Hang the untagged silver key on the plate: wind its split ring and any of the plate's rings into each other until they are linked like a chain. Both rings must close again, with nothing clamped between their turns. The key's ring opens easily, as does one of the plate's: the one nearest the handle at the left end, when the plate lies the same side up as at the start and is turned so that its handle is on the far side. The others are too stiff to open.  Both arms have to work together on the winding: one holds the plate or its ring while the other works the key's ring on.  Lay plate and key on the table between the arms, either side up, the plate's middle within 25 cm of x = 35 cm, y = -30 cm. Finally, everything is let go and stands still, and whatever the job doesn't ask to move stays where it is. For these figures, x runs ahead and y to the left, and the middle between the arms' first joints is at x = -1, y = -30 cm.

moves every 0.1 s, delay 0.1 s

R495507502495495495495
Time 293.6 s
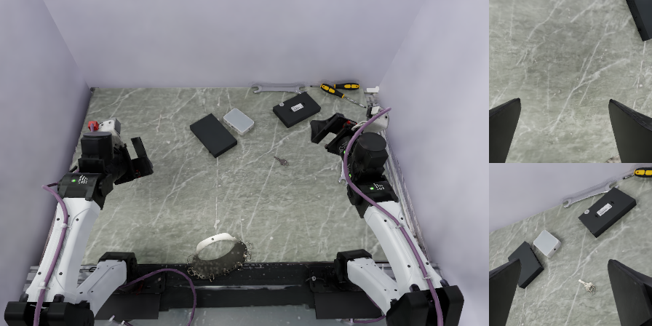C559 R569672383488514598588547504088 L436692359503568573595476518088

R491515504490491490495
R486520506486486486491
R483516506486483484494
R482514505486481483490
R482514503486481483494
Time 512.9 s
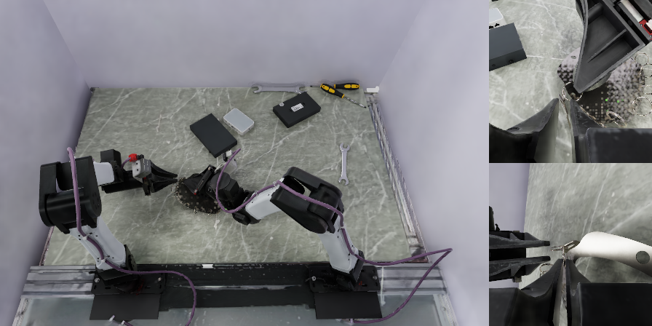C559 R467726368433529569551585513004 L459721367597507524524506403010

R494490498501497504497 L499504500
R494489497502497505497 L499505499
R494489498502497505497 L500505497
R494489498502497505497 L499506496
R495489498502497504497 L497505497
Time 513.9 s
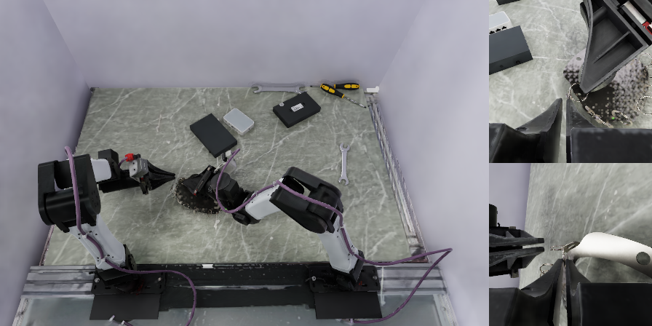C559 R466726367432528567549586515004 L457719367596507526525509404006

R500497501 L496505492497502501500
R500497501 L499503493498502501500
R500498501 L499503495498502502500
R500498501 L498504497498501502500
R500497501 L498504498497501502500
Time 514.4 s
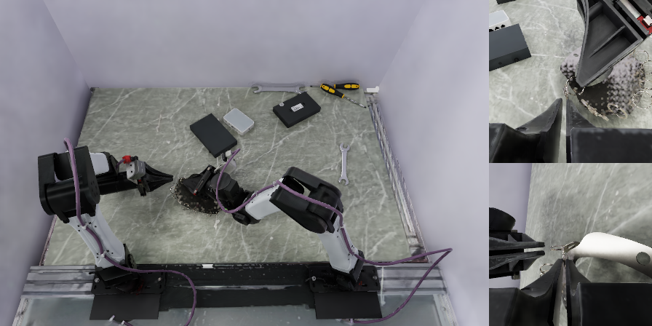C559 R466725367431528567549586515004 L456720366597506525525509403006

R500497501 L498504499497501501500
R500498501 L499504498497501501500
R500498501 L499503499
R500498500
R500498500
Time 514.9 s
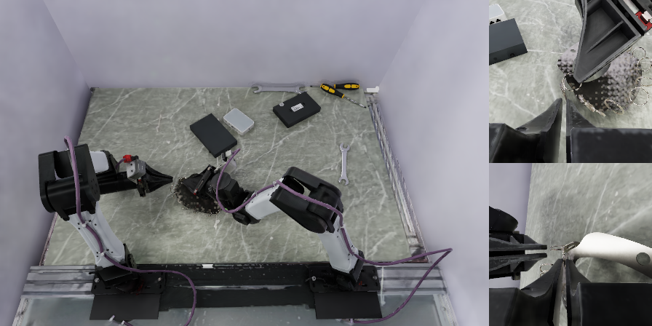C559 R466725367432528568549586515004 L455721365597508524524505403005

R499498500
R499498500
R500498500
R499498500501500497497 L500498501500499502500
R499497500503500495497 L500497501499499504500
R499496500504500491497 L501496501498498506500
R499494500506500488497 L502494500496498507500
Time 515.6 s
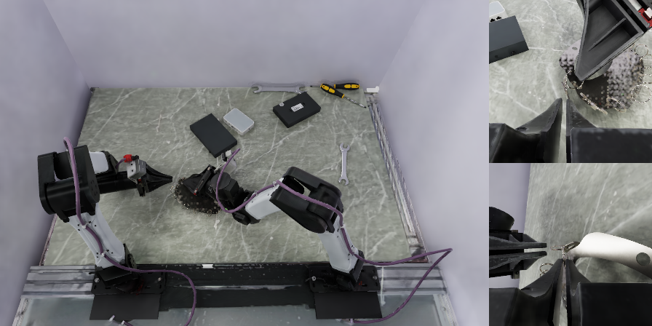C559 R467726367432528567550585515004 L455721366597510524524506403005

R498492499507500486497 L502495500494497508500
R499492499508500484497 L502496502492496508500
R499494498508500482497 L505498500491496509500
R499497496508500480497 L506497499491496510500
R499498495509500479497 L506497500491496511500
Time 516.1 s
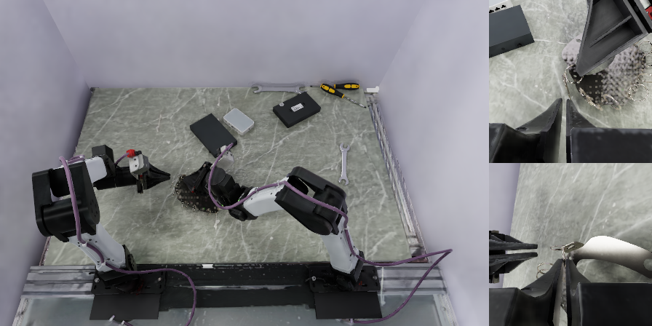C559 R466723369436533570561577520004 L454719367594522528527507404005

R500498496509500479497 L505497500490496511500
R501498496509500478497 L507499500490495511500
R502497497509500478497 L507498501491495511500
R502496497509500478497 L507496503493494511500
R502496496509500478497 L507495504494494511500
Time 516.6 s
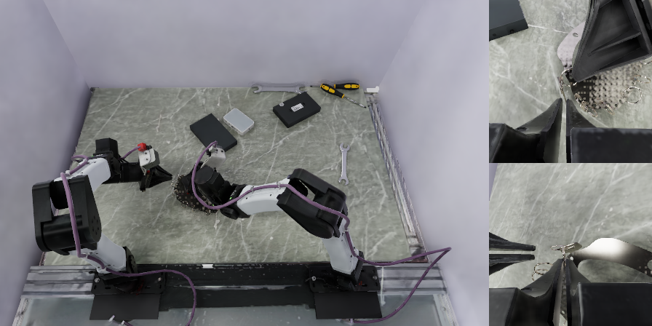C559 R465723369443539572575561527004 L456718366589538527529501404005

R503496496509500478497 L506495505495494511500
R503497496509500479497 L506494507496494511500
R504499496508501479497 L505493509497494511500
R504500497508501480497 L505492509498494510500
R504502497507501481497 L505492508498494509494
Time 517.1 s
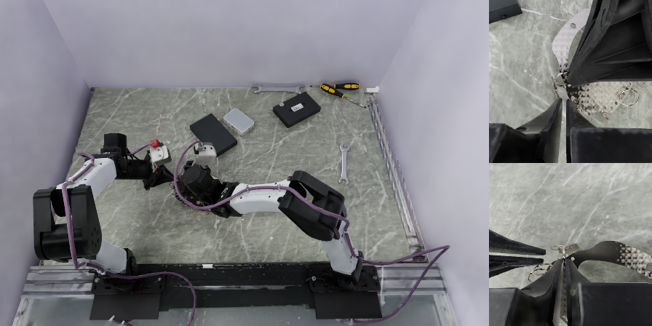C559 R464720368450542575584543532004 L458719366581552526532498405005

R505506497506501482497 L504492506498494508494
R506510496504501485497 L503491506499495505500
R506513496503501487497 L503491505500495502500
R505514496502500490497 L503491504501496500500
R504514496501500491497 L504491504501497500500
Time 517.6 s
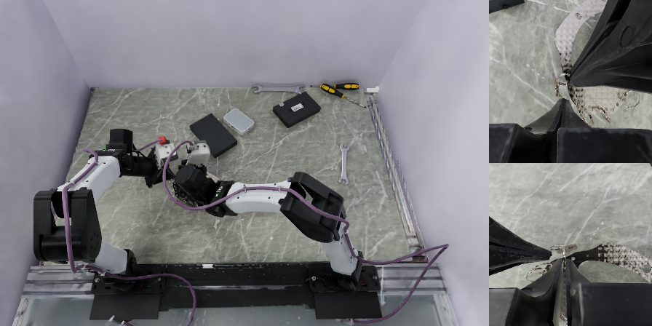C559 R465717369454543578588533534004 L458719367576559527535498406000

R503513496501500492497 L504490504
R503513496501500492497 L504491504
R502512496500500493497 L502493505
R501510497500500495497 L501495505
R502506499 L501497505
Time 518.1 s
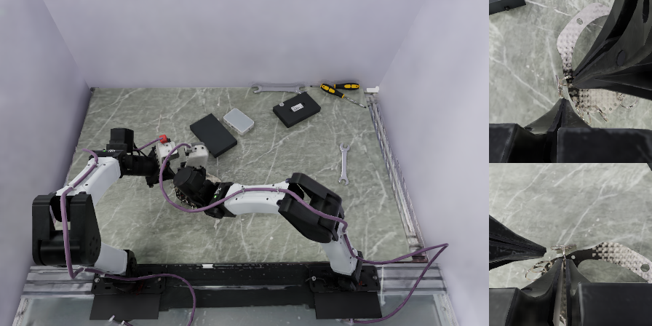C559 R465719368457545578590527534004 L459717367575560528537498407000

R502502501 L501499504
L500499502
hold
hold
hold
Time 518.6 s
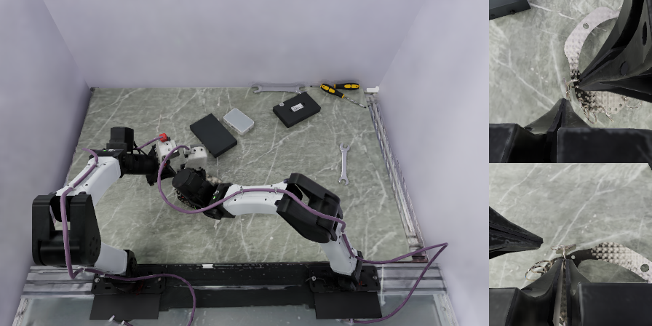C559 R466721367458546578591525534004 L459717368575559530537499407000

hold
L501502500
L501502500
L502503500
L503504499
L504505499
L504506498
L504508497
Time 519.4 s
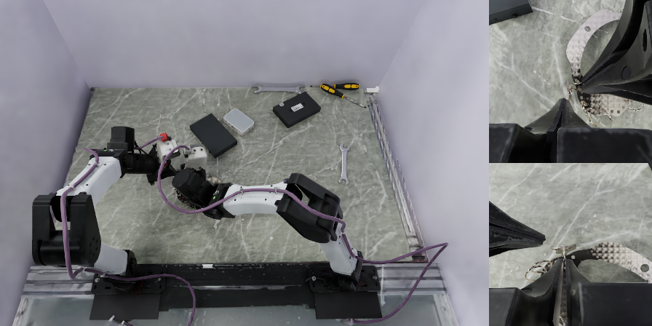C559 R466721367458546578591525534004 L460716369575559530537501407000

L503509497
L502509496
L501510495497499499500
L501510493496499499500
L501510493496499499500
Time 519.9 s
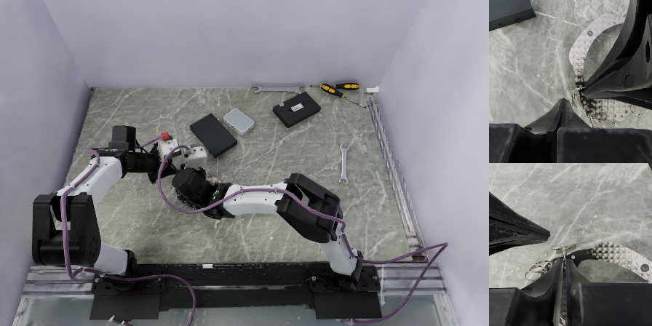C559 R465720367458546578590525534004 L461716370575558531537503407000

L501511492495500500500
L501510492496500500500
L501508494497500500500
L501507495
L500504498
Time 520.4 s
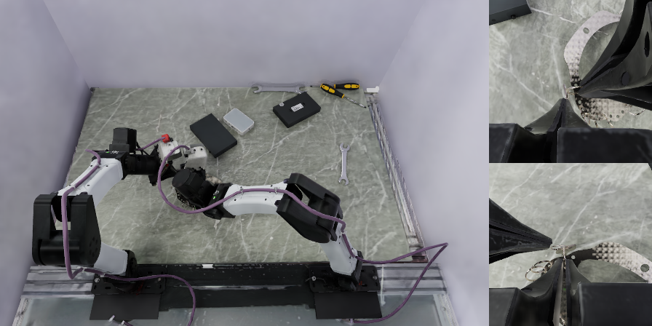C559 R465720368457545578590525534004 L461717369575558531537501407000

hold
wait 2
L500501501
L500502501
L500503501
L500504500
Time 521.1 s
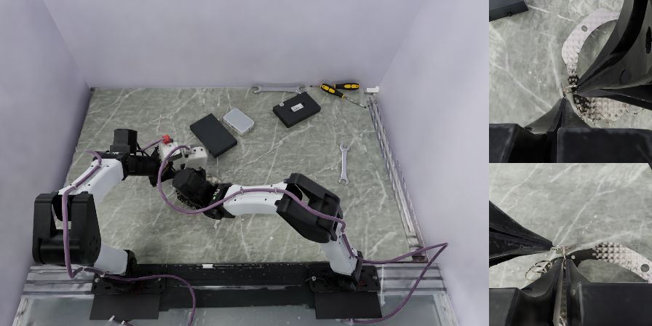C559 R465720367458545578590525534004 L461718368575559530537500407000

L500504499
L500505499
L500504499
L500505500
L500503499
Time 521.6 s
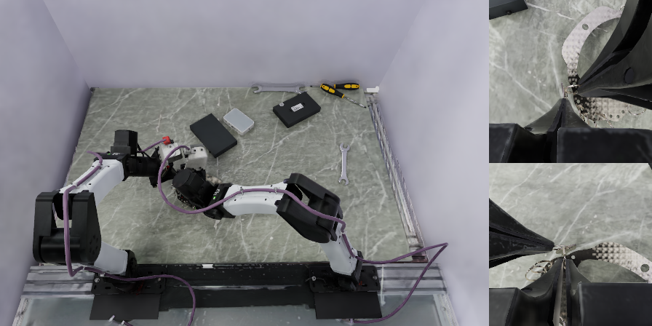C559 R465721367458545578590525534004 L461720368575559530537500407000

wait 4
L500501500
L500502500
L500502500
L501503500
L501504500
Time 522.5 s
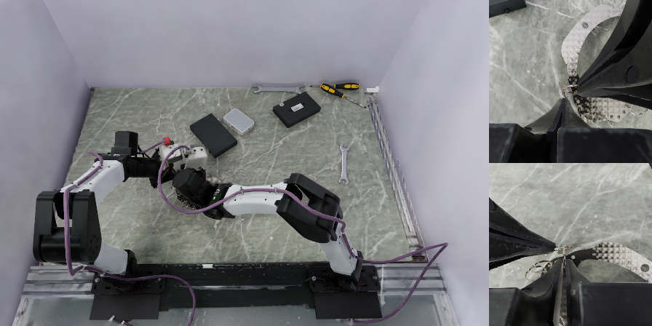C559 R465721367457545578590525535004 L461721368575559530537500407000

L501504501
L501503501
hold
hold
hold
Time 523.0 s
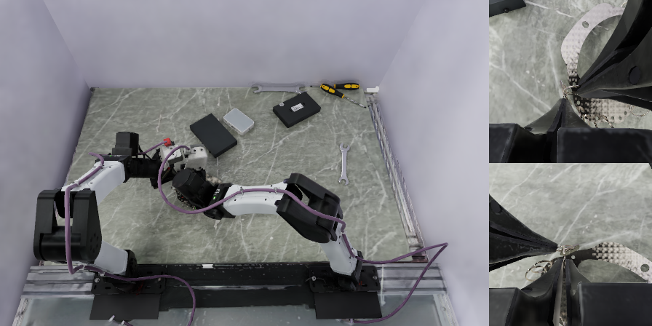C559 R465721367457545578590525535004 L461722368575559530537500407000

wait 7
L499499500
L499499499
L498499499
L498498499
L498498499500500500514
L498498499500500500511
L498498499500500500510
L498498499
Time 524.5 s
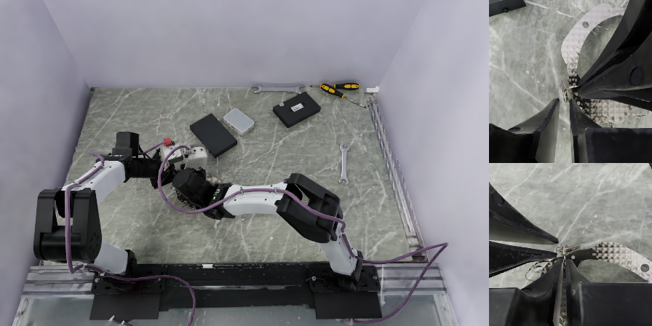C559 R465721367457545578590525535004 L461722368575559530537500407011

L498499499
L499498499
L499498499
L500498499
L500498500
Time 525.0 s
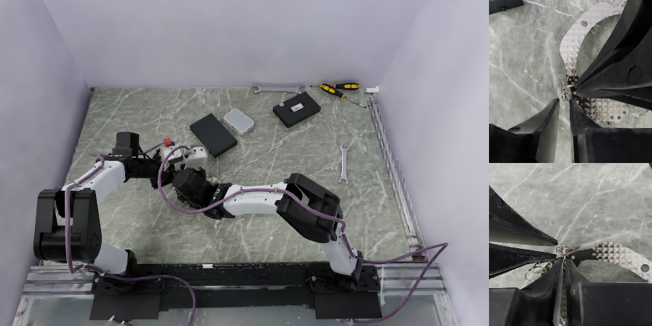C559 R465721367457546578590525535004 L461722368575559529537499407011

L500498501
L500498501
L500497501
L500498501
L500497501
L500497501
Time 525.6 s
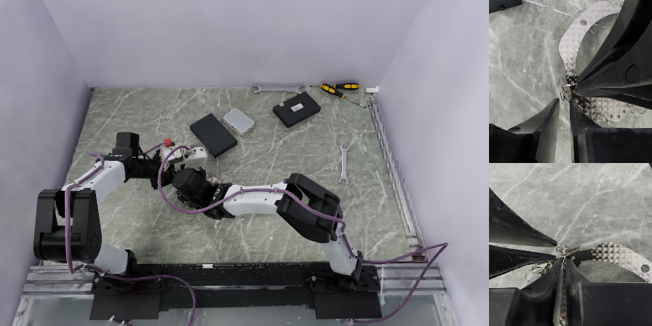C559 R465721367458546578590525535004 L461722367575559529537499407011

L500498501
L500498501
L500499502
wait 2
L500500502
L501500502
L501501502
L501501503
L501501503
L501501503
L501501503
L501502503
L501502503
L501502502
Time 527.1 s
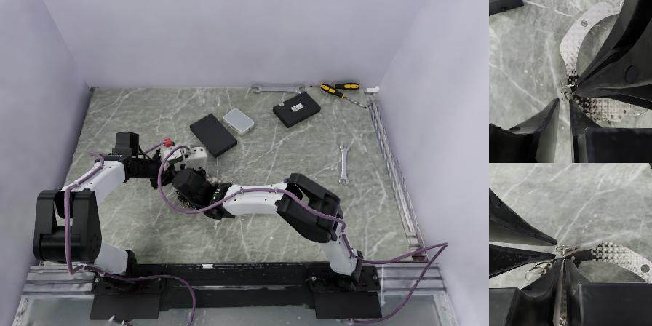C559 R465721367458546578590525535004 L461722368575559530537500407011

L501502500
L501502499
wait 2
L500502499
L500502499
L501503499
L501503499
L501504499
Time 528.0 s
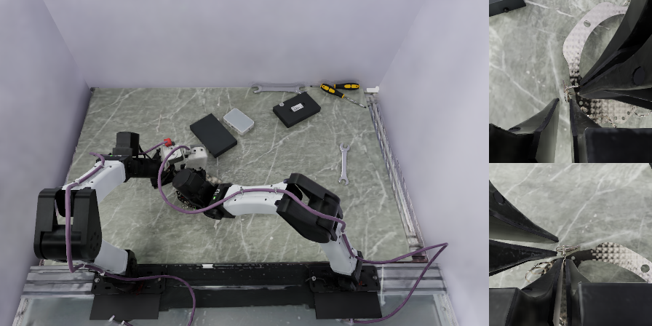C559 R465721367458546578590525535004 L461722369575559530537500407011

L500505499
L500505498
L500504497
L500504497
L500503497
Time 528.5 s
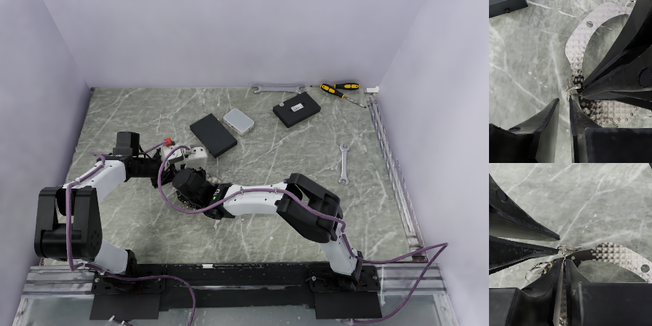C559 R465721367458546578590525535004 L461722369575559530537501407011

L500503497
L500503497
L500503497
L500503497
L500503497
L500502498
hold
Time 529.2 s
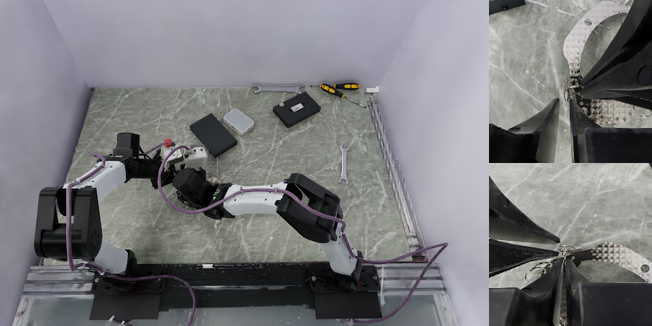C559 R465721367458546578590525535004 L461723369575559530537500407011

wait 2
L501499501
L502499501
L502499501
L503499501
L503499501
